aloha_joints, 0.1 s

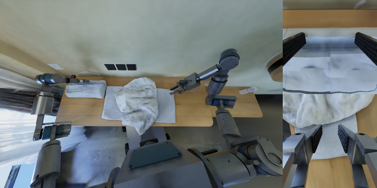R joints 156 -62 -100 -88 75 135 -22, 403 -270 238, 2 42 -91, 90 -41 -17, 32. L joints -147 -64 129 -50 -47 71 4, 732 511 106, 39 -10 -92, -23 -97 1, 92. Camera 246 20 874, 28 -6 -96, -21 -98 0
[-2.571, -1.122, 2.254, -0.878, -0.828, 1.236, 0.068, 0.98, 2.718, -1.083, -1.741, -1.532, 1.316, 2.355, -0.376, 0.34]

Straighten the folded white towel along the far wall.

[-2.574, -1.142, 2.240, -0.854, -0.805, 1.223, 0.080, 1.00, 2.718, -1.083, -1.741, -1.532, 1.316, 2.355, -0.376, 0.35]
